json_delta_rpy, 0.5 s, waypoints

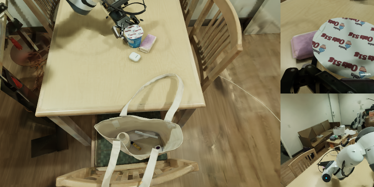R 725 -30 37, 40 -73 -56, -88 -48 -1, 88. Camera 560 -702 740, 13 44 -89, 96 -27 1

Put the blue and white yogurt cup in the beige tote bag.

{"arm": {"position": {"x": 0.8, "y": -2.0, "z": -9.7}, "rotation": {"roll": -1.3, "pitch": 0.5, "yaw": -0.3}}}
